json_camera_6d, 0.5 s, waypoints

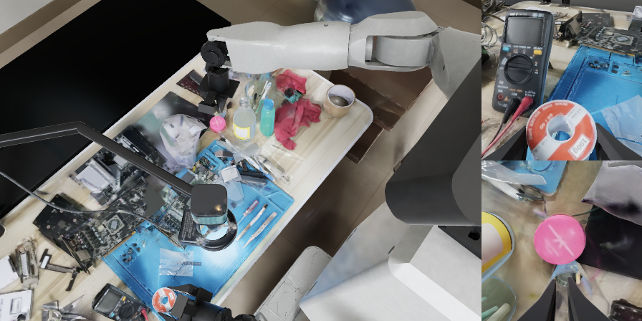R -61 -157 1057, -1 58 81, -95 -26 18, 10. L -172 330 833, -88 -13 45, 33 -85 40, 55. Camera 941, 0 -43 -90
{"right": {"position": [-0.061, -0.157, 1.057], "rotation": [-0.314, 0.769, -0.557, -0.950, -0.259, 0.178], "gripper": 0.010}, "left": {"position": [-0.172, 0.330, 0.833], "rotation": [-0.331, -0.504, -0.798, 0.329, -0.854, 0.403], "gripper": 0.055}}

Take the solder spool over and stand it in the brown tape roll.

{"right": {"position": [-0.058, -0.124, 0.924], "rotation": [-0.055, 0.815, -0.576, -0.998, -0.022, 0.065], "gripper": 0.030}, "left": {"position": [-0.056, 0.265, 0.852], "rotation": [-0.190, -0.665, -0.723, 0.829, -0.503, 0.245], "gripper": 0.015}}
